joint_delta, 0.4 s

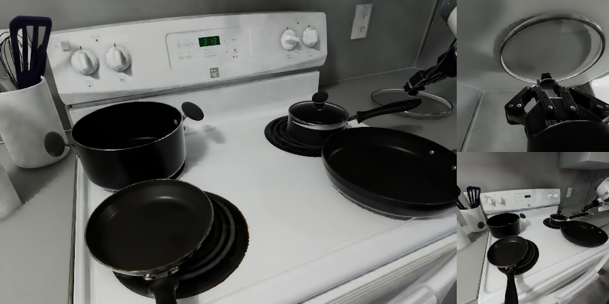R joints -25 31 -3 -102 71 163 -84, 688 -366 59, 67 -7 -73, 13 99 2, 37. Camera 201 574 390, 74 -41 -54, -49 -87 -2

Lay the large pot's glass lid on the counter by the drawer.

R490513509540509502489464
